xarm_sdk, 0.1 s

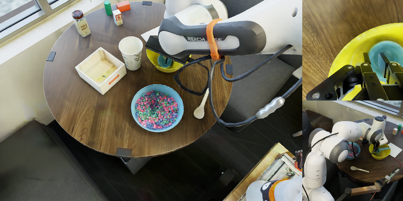R 591 -40 46, 4 0 -100, 92 38 4, 20. Camera 264 332 666, 35 -30 -89, -64 -77 0
arm.set_servo_cartesian([590.9, -40.3, 45.7, 177.8, 0.7, 112.3])
arm.set_gripper_position(191)

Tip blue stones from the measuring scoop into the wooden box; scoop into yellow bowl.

arm.set_servo_cartesian([590.7, -40.4, 83.3, 177.9, 0.7, 112.3])
arm.set_gripper_position(194)
